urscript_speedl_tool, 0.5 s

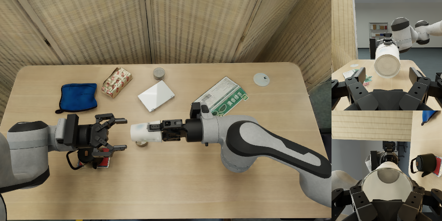R -50 654 229, -100 0 -4, 0 100 -1, 67. L -141 660 226, 100 0 6, 6 1 -100, 78. Camera 880, -1 91 42, 100 1 0

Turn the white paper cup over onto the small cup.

speedl(in_tool([0.002, -0.001, 0.001, 0.00, 0.00, 0.00]), a=5) # right
rq_move(54) # right
speedl(in_tool([-0.001, 0.003, 0.059, -0.02, 0.05, -0.02]), a=5) # left
rq_move(22) # left
